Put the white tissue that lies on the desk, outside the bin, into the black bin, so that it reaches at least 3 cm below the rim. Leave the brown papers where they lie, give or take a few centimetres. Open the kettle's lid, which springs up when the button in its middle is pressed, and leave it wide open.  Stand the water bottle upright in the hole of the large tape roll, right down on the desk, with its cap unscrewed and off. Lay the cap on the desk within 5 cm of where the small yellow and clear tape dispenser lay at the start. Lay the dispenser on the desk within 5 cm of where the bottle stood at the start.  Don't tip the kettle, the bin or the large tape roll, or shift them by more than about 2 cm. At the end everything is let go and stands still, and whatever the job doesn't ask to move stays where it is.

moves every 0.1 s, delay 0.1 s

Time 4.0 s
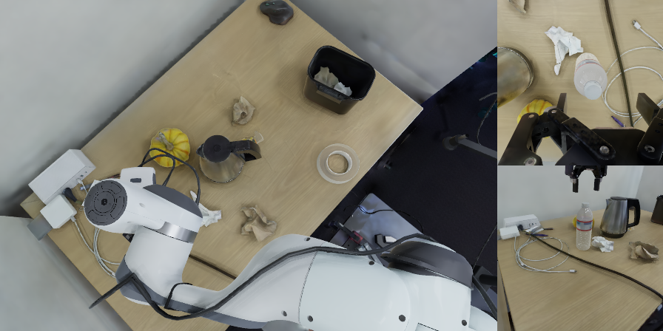C578 R444712260500600499434499425088e556620221

R494497504
R494497504
R495498503
R496499501
hold
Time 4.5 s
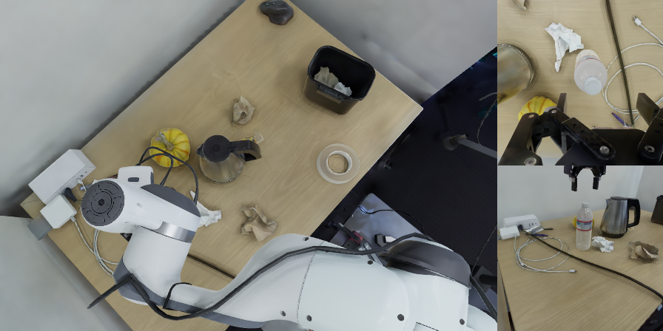C578 R443711261500600500433500425088e555620221

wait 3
R502499500
R502499500
R502499500
R502499500
R502499500
R502499500
R502499500
R502499500
hold
R503508502500500499492
R504515504500500499492
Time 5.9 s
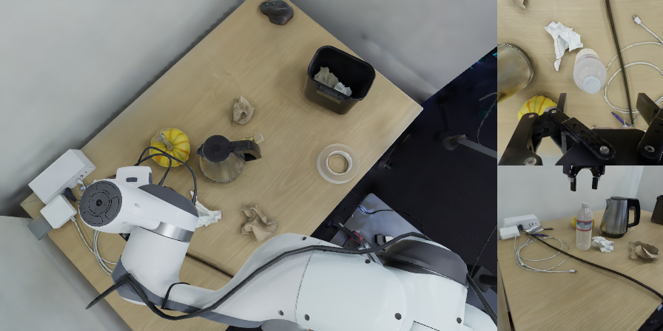C578 R443711261500600500433500425086e554621222

R504518505500500500494
R504521505
R503520505
R501519504
R501515503
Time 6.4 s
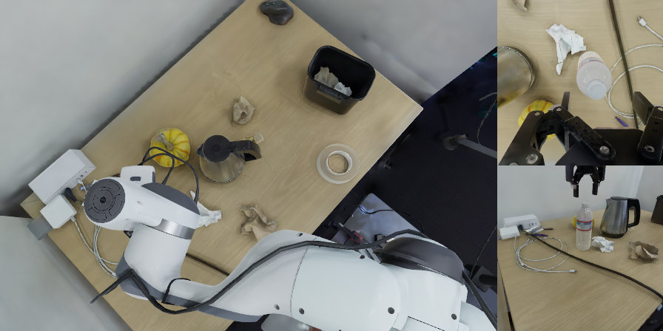C578 R444716262502600499433501426080e554621222

R500514503
R500513502
R500511503
R500512503
R500513503
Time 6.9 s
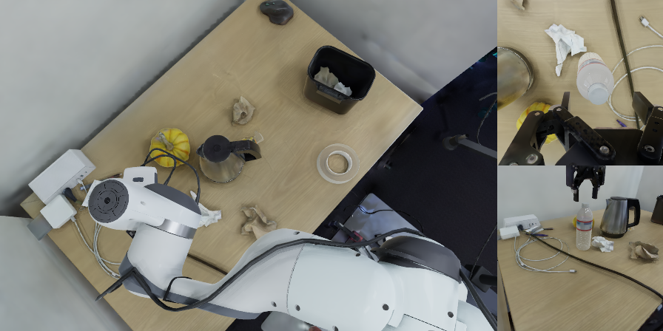C578 R444719262502600499433501426080e553622223

R500512503
R500510503
R500508503
R500506503
R501505502
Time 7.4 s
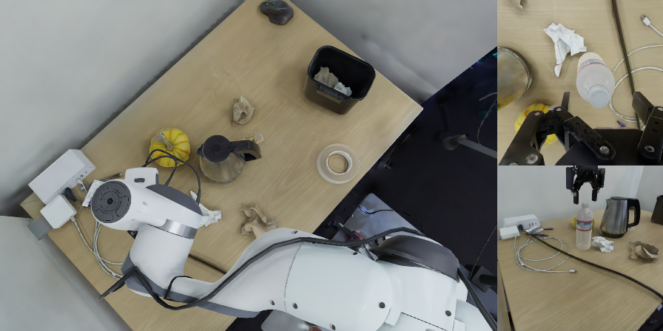C578 R444721263501600500433500426080e553622223

R501503502501499501460
R501501501500499500460
R501499500500499500460
R501498499500499500460
R500498499500499500460
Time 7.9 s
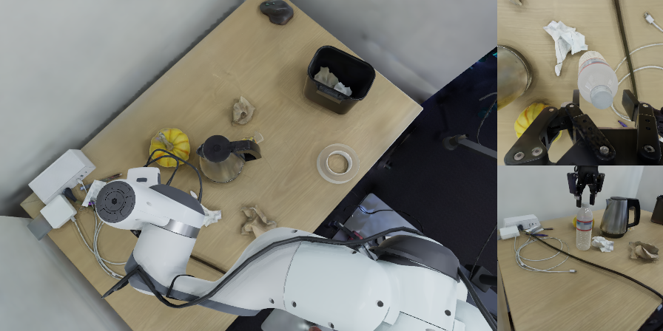C578 R444722263500600500433500425049e553622223

R500498499500500500460
R500498499500500500461
R500498499500500500470
R500498499500500500473
R500498499500500500473
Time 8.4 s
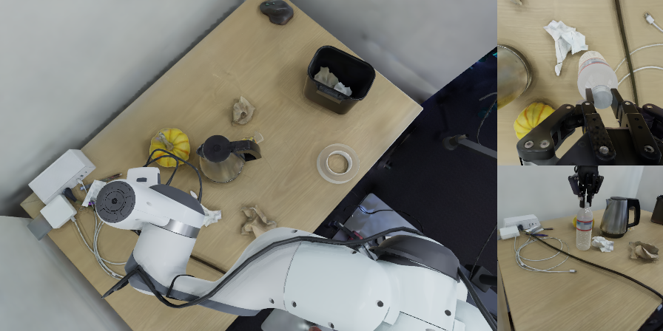C578 R444722263500600500434500425027e553622223

R500498499500500500472
hold
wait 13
R501490499
R501479499
R500458500500496500490
